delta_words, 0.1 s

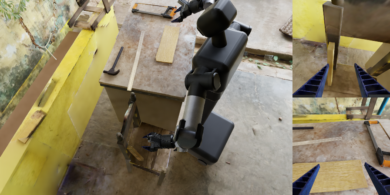R 168 1003 1234, -79 57 24, 28 -1 96, 103. L -69 1324 381, -89 44 12, 9 -8 99, 61. Camera 1204, -3 88 48, 100 4 0

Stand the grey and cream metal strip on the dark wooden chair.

L left 10 up 47 away 30 tipaway 5 ccw 3 tipleft 3 open 1
